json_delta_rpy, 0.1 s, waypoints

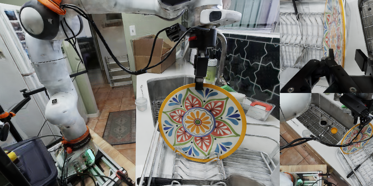R 289 -479 501, -22 -8 -97, 87 43 -23, 43. Camera -124 -642 697, 61 66 -44, 69 -72 -12

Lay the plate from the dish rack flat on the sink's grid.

{"arm": {"position": {"x": -6.3, "y": -1.0, "z": -14.4}, "rotation": {"roll": -1.5, "pitch": -0.6, "yaw": 0.4}, "grip": 0.50}}
